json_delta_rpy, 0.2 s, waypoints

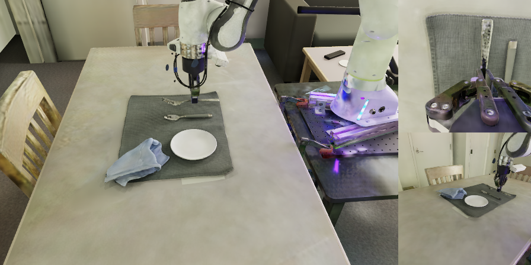R 520 -98 43, -1 2 -100, -3 100 2, 10. Camera 576 875 689, -6 -77 -63, -100 7 0

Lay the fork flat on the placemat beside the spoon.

{"arm": {"position": {"x": 10.4, "y": -5.9, "z": -19.2}, "rotation": {"roll": -0.9, "pitch": -0.3, "yaw": 0.9}, "grip": 0.00}}
